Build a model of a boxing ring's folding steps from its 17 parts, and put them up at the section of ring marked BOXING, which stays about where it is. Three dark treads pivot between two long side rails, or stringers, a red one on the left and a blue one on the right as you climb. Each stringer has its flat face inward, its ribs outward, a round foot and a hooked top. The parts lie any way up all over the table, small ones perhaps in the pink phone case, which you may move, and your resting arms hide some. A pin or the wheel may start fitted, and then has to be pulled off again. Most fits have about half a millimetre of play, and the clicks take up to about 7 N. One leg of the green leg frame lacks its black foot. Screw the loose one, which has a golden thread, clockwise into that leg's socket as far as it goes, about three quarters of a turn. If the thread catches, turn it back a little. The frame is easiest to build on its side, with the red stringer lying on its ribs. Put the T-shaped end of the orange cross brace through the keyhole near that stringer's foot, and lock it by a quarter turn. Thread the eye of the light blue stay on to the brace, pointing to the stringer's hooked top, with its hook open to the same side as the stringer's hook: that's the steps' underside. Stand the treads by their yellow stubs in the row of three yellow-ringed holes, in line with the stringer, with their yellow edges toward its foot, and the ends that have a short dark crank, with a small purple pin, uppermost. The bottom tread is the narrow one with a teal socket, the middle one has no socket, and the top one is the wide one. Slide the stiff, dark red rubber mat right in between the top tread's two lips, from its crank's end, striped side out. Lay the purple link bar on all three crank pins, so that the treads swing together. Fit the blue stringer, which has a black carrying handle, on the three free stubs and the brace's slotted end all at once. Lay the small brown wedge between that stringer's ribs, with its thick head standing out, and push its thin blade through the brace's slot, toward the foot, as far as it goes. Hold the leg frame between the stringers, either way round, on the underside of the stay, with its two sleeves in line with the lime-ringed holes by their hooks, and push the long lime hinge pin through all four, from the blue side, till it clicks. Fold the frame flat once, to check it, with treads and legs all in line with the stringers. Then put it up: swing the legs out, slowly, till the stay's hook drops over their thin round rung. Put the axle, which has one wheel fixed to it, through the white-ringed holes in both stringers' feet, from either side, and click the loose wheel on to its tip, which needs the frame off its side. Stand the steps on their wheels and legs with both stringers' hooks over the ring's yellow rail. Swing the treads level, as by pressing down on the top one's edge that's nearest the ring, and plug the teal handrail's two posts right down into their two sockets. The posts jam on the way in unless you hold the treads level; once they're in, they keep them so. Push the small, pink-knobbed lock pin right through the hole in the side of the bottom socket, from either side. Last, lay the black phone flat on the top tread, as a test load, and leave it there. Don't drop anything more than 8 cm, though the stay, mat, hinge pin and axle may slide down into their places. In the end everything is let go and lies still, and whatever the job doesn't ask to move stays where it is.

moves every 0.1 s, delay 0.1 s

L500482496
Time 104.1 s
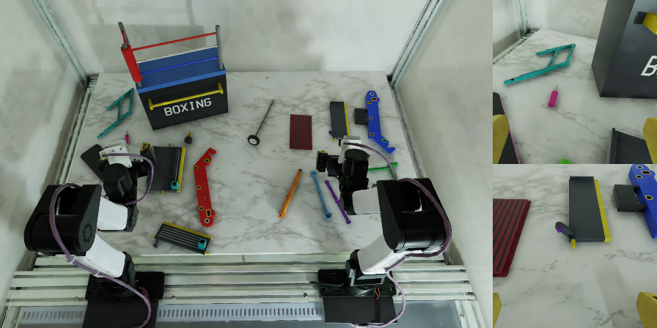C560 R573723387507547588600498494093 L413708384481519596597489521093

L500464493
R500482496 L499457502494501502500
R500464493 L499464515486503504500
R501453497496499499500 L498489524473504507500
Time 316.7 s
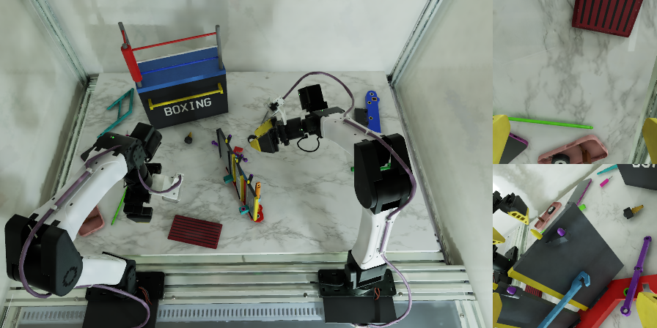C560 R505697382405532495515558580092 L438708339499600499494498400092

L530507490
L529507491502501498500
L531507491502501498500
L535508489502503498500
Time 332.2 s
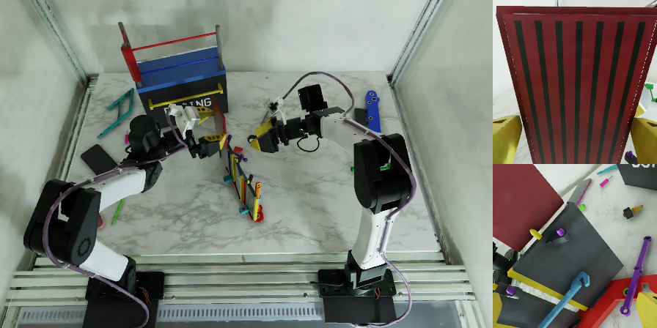C560 R505697383405532495515558580092 L484674379590500543543499410075

L500497500
L500498500
hold
hold
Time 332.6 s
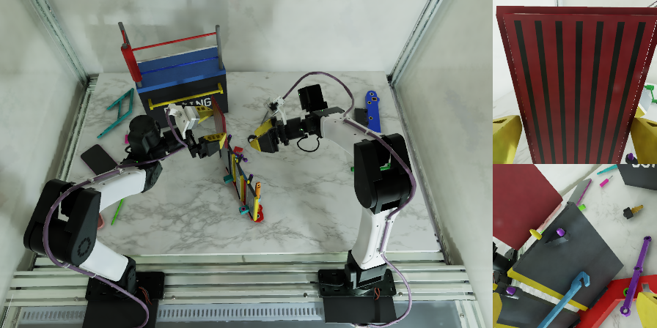C560 R505697383405532495515558580092 L484673379590499543543501410075

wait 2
L500502500
L501503500
L501504500
L501505500
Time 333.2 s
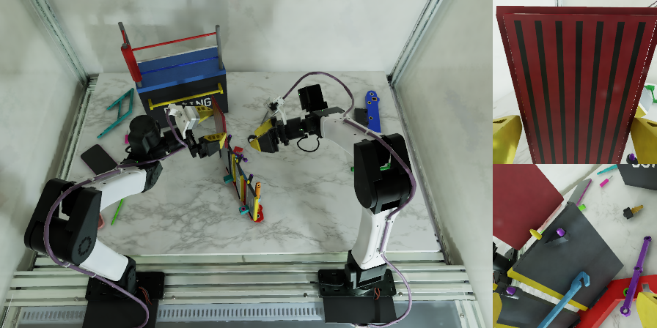C560 R505697383405532495515558580092 L484673379590498543543501410075

L501505499
L501505499
L501503499
hold
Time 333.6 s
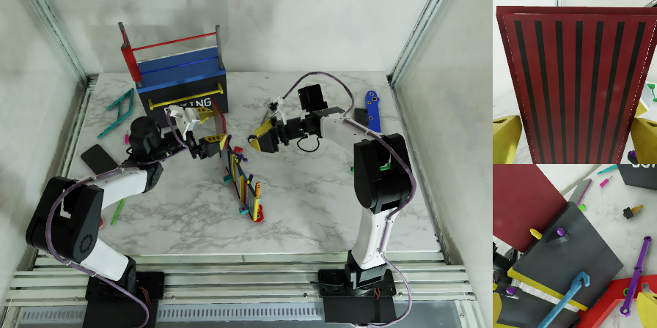C560 R505697383405532495515558580092 L484675379590499543543501410075

hold
hold
L501500500500501500490
L502500501
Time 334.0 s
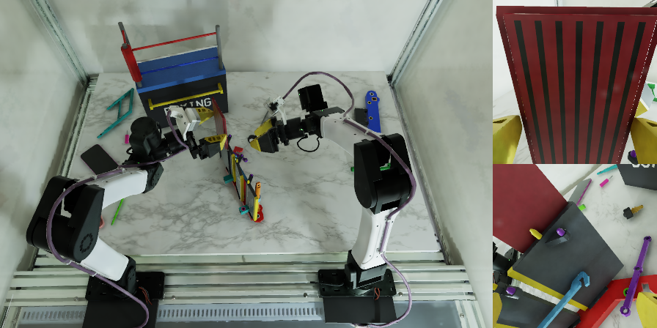C560 R505697383405532495515558580092 L484675379590498543543501410075

L503500502
L504499502
L503498502
L501497502
